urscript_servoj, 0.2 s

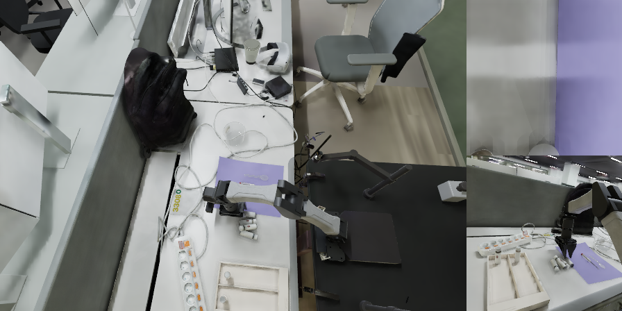R joints -11 143 115 -74 0 -6, 376 -80 37, -19 4 -98, -9 -100 -2, 32. Camera 415 208 1155, 2 -45 -89, -100 -6 0
servoj([-0.1976, 2.4909, 2.0137, -1.2930, -0.0022, -0.1052])
rq_move(143)

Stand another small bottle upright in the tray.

servoj([-0.1939, 2.5346, 2.0214, -1.2783, 0.0106, -0.1052])
